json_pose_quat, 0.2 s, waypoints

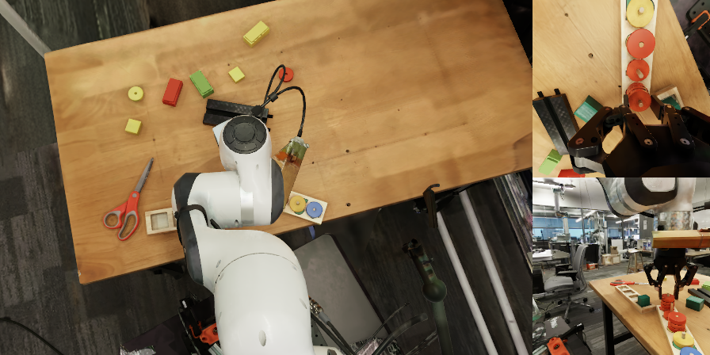R 378 -119 57, 3 1 -100, -69 72 -1, 35. Camera 119 -40 1118, 23 -11 -97, -44 -90 0
{"arm": {"position": [0.378, -0.119, 0.057], "rotation": [0.013, -0.373, 0.928, -0.002], "gripper": 0.035}}

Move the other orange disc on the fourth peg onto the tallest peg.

{"arm": {"position": [0.376, -0.125, 0.055], "rotation": [-0.001, -0.377, 0.926, -0.001], "gripper": 0.000}}
